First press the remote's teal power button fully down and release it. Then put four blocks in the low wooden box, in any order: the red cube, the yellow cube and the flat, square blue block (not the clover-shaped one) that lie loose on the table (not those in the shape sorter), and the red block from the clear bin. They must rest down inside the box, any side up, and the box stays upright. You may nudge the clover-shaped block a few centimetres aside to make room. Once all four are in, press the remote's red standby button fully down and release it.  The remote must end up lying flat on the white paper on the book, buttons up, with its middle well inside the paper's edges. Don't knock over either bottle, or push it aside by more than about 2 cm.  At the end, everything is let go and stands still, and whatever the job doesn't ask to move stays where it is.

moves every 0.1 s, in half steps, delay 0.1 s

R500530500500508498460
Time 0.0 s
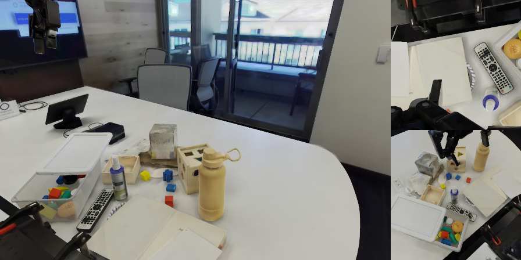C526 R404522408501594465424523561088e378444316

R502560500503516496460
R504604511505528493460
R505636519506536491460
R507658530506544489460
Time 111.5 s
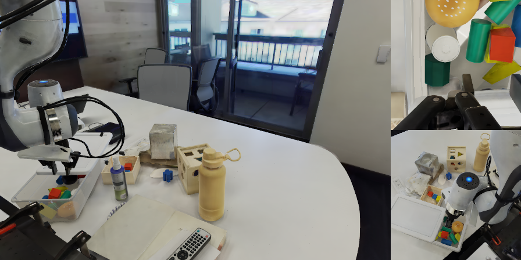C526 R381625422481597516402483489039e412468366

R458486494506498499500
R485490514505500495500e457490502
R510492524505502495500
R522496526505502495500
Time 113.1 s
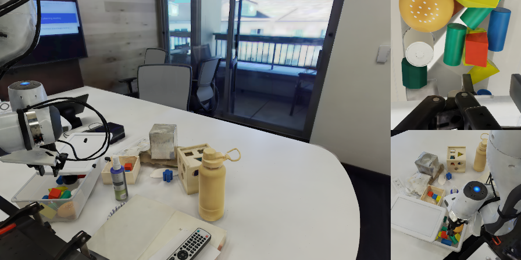C526 R373623418480596520402482488039e397466369

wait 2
R497526508498500500509
R493550515498498498509
R487576524498496498507
R479594529
R476602530
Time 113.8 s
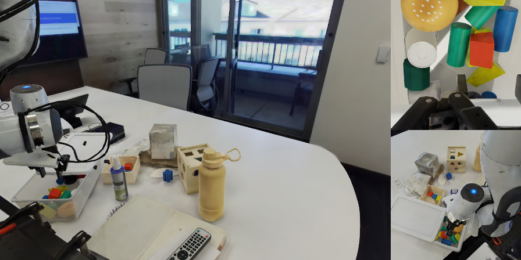C526 R373627420482596520402484488048e394469373

R479602529
R481594525
R484586521
R485572518
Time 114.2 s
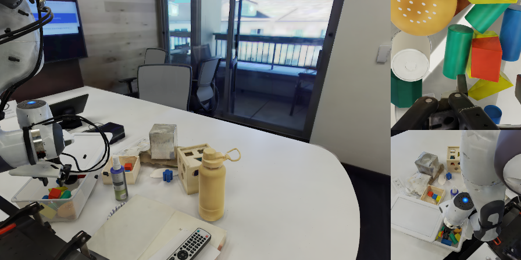C526 R370638423482596519402484487048e390479382

R487562514
R487552502
R490544488
R492532486
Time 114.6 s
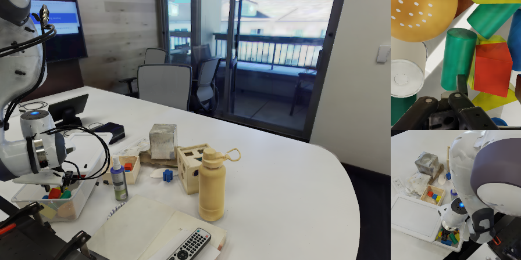C526 R368648425481596519402484487048e387488388

R494522489
R497514495
R498508500
R498506500
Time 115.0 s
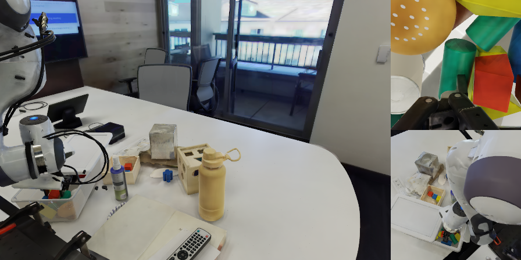C526 R367650423481596519402484487048e385491389

R498506498
R496506497
R498504498
hold
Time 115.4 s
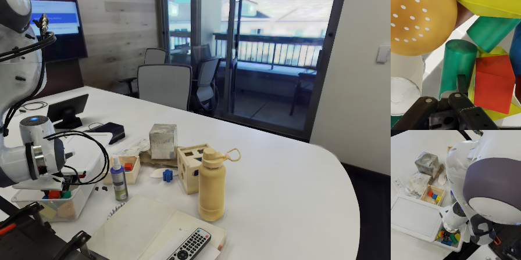C526 R367651423481596520402484486048e385492390

hold
hold
hold
R498500500500500498460
R498500500500500498460
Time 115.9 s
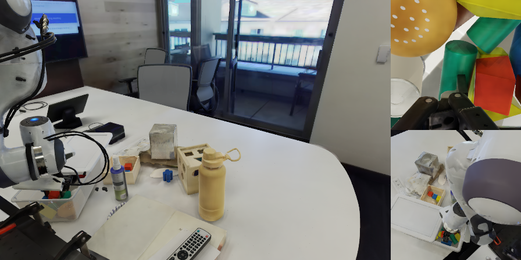C526 R367651423481596520402484486047e385492390

R498500498500500498460
R499502494498500498465
R503502494498500500468
R503502492498500500468
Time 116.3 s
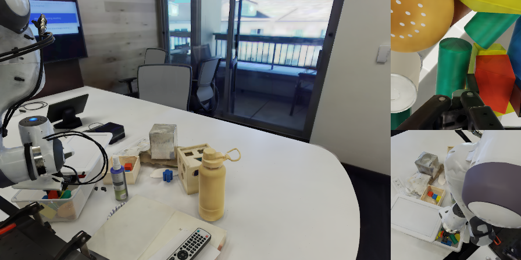C526 R367651424481596521402484486032e384492390

R503502492498500500468
R503502492
R503502492
R503502492
R503502492
R503502492
R503502492
R507488485
R509472475
